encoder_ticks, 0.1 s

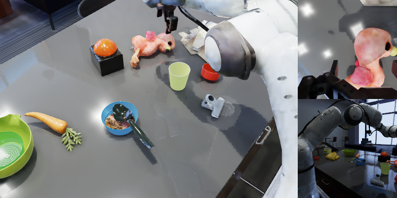R joints -26 45 -8 -68 8 130 -98, 703 -437 120, 24 -15 -96, -85 45 -28, 84. Camera 128 346 760, 43 -51 -74, -77 -64 0
1747,2560,1956,1273,2140,3523,930,84

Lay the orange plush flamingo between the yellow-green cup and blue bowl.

1753,2608,1963,1330,2143,3445,954,84
